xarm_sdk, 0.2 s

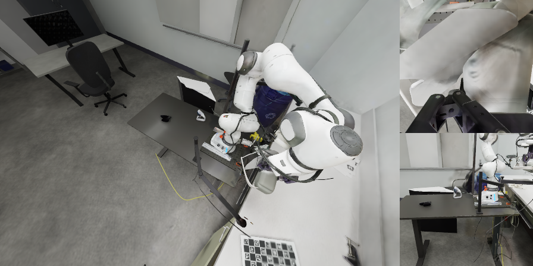R 249 231 412, 0 -1 -100, 5 100 -1, 69. Camera 525 22 976, -45 -27 -85, -53 85 1
arm.set_servo_cartesian([249.0, 230.7, 411.5, -179.4, 0.1, 177.3])
arm.set_gripper_position(671)

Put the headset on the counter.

arm.set_servo_cartesian([219.7, 287.5, 385.3, -179.9, 0.1, 189.9])
arm.set_gripper_position(288)
